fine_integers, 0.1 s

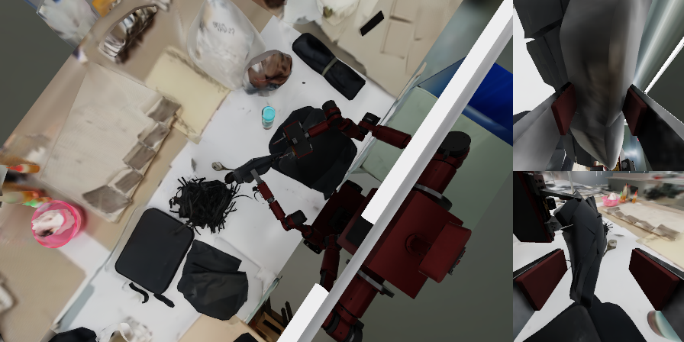R 544 -58 290, 45 78 -43, 87 -50 0, 66. L 577 102 283, 90 -40 -15, 15 -2 99, 41. Camera 551 125 1290, 2 -4 -100, -82 -57 0
54375,-5849,28958,-19770,-11403,-12438,6563,57708,10192,28268,14810,10061,8172,4110

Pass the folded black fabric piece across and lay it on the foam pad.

54148,-6237,29240,-19772,-11406,-12436,6626,57446,10458,28547,14808,10055,8183,0
